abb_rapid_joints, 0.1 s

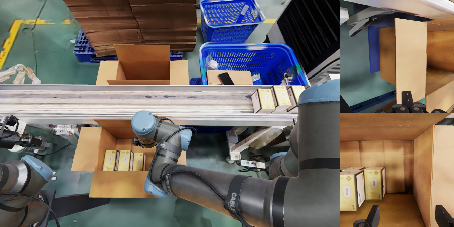R joints -17 -113 -116 -41 92 73, 276 -10 13, 0 0 -100, 0 -100 0, 75. L joints -33 -89 -145 -73 70 64, 271 478 29, 0 -67 -74, 0 -74 67, 0. Camera 99 -99 802, 40 0 -92, 1 -100 0
T_ROB_R: MoveAbsJ [-16.9,-112.5,-115.8,-41.1,91.7,72.8], vmax, fine, tool0;
T_ROB_R: g_MoveTo 74.8;
T_ROB_L: MoveAbsJ [-32.8,-88.5,-145.4,-72.9,70.2,63.9], vmax, fine, tool0;
T_ROB_L: g_MoveTo 0.3;

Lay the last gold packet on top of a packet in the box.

T_ROB_R: MoveAbsJ [-22.2,-103.8,-120.7,-45.1,91.8,67.4], vmax, fine, tool0;
T_ROB_R: g_MoveTo 74.4;
T_ROB_L: g_MoveTo 0.0;
